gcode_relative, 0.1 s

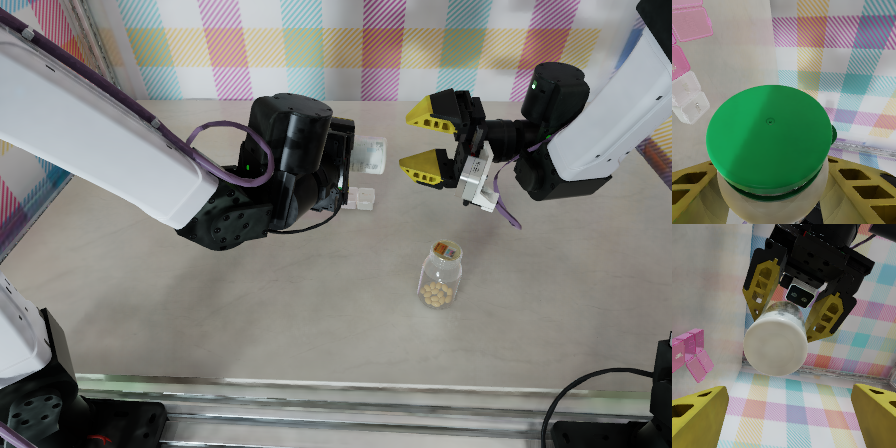R 345 -68 163, -6 100 0, -19 -1 98, 76. L 328 26 155, 90 -32 -29, 28 -8 96, 49. Camera -150 5 479, 72 5 -69, 5 -100 -1

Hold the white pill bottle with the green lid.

T1 G91 G1 X0.0 Y0.0 Z0.0 A0.0 B0.0 C0.0 S77.0
T2 G91 G1 X0.0 Y0.0 Z0.0 A0.1 B0.0 C-0.2 S42.6
